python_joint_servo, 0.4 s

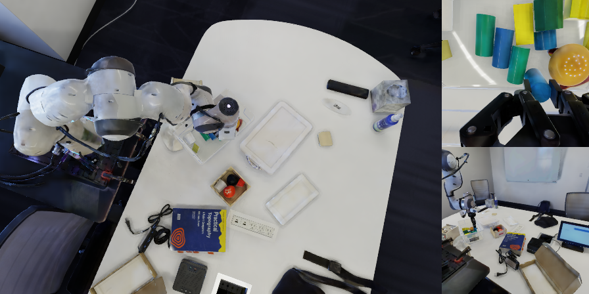R joints 17 49 7 -110 -13 157 61, 538 254 78, -2 0 -100, 47 88 -1, 29. Camera 630 -79 1423, -6 18 -98, 95 33 0
arm.servo_j([0.295, 0.852, 0.122, -1.912, -0.232, 2.733, 1.064])
arm.gripper.move(0.029)

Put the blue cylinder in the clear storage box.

arm.servo_j([0.309, 0.912, 0.109, -1.854, -0.234, 2.748, 1.081])
arm.gripper.move(0.043)
